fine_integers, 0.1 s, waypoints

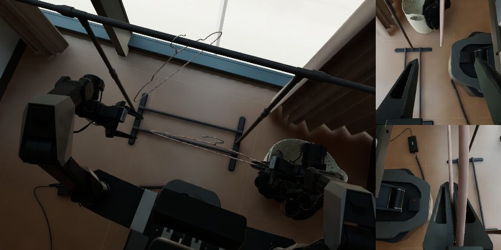R 253 -145 930, -3 87 -49, 100 4 0, 5. L 233 248 995, 5 -82 -58, -100 -6 0, 63. Camera 100 31 1821, 23 8 -97, 33 -94 0
25290,-14487,92962,-15432,-15968,-8988,474,23304,24766,99507,17039,-16008,8810,6300

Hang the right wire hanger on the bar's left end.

25360,-14500,93031,-15529,-15953,-9048,0,23341,24713,99482,17031,-16020,8841,6208
